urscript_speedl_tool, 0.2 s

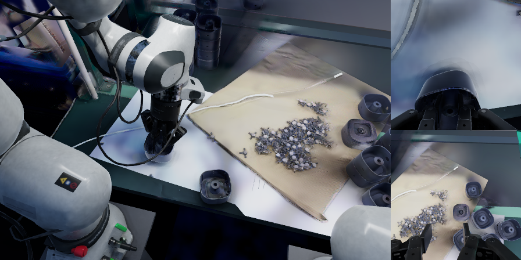R 427 337 380, 9 88 46, 98 0 -19, 49. L -101 681 409, -18 94 -27, 85 1 -53, 25. Camera 725, 0 83 56, 100 0 0

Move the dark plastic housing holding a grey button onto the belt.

speedl(in_tool([-0.048, -0.096, 0.086, 0.14, -0.15, -0.62]), a=5) # right
rq_move(179) # right
speedl(in_tool([0.031, -0.092, -0.159, -0.07, 0.00, -0.23]), a=5) # left
rq_move(254) # left
